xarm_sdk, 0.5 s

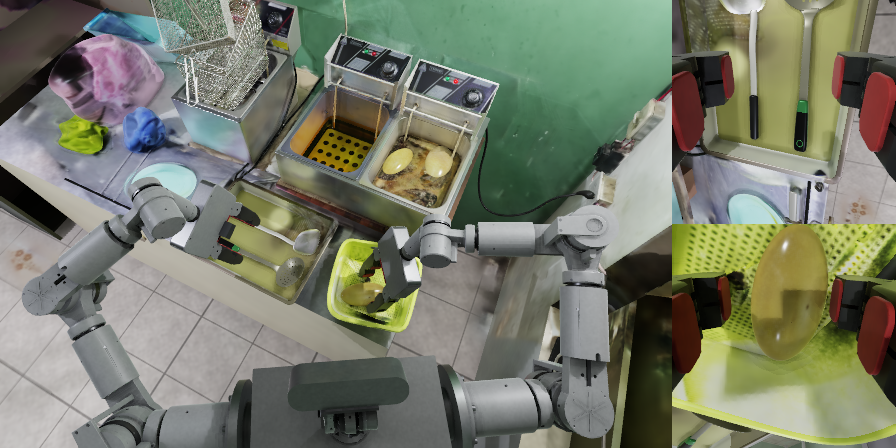R 375 -107 27, -2 29 -96, -100 -8 -1, 106. L 515 270 190, 21 -20 -96, -82 50 -29, 106. Camera -14 12 1239, 47 -2 -88, -7 -100 -2
right.set_servo_cartesian([375.4, -107.0, 27.4, -179.7, 16.8, -85.1])
right.set_gripper_position(848)
left.set_servo_cartesian([514.5, 269.9, 190.1, -163.4, -3.0, -122.6])
left.set_gripper_position(849)

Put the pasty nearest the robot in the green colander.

right.set_servo_cartesian([376.4, -106.9, 22.9, -179.7, 16.7, -84.9])
right.set_gripper_position(842)
left.set_servo_cartesian([514.7, 269.8, 190.0, -163.4, -3.0, -122.6])
left.set_gripper_position(850)
